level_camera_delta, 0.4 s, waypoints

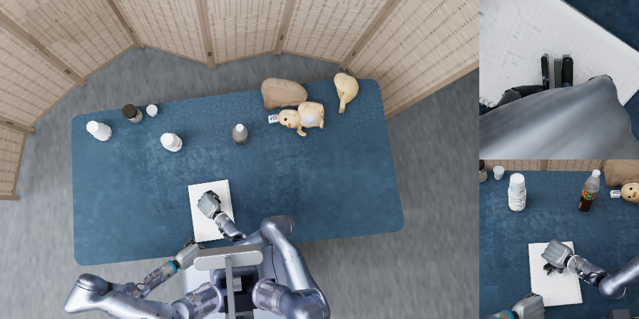R -114 1374 -1, 0 100 -1, -63 1 78, 35, tips 14 84 117, 12 115 147, -9 77 98, -18 85 79, -40 99 85. L -212 1370 -194, -23 96 18, 91 15 38, 99, tips -18 66 132, -10 154 141, 9 86 83, 29 82 78, 45 94 67. Camera 1411, 1 99 15, 100 -1 0

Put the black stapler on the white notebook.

R500507505501501500465t500500500 L500500500500500500499t500499500i500501500
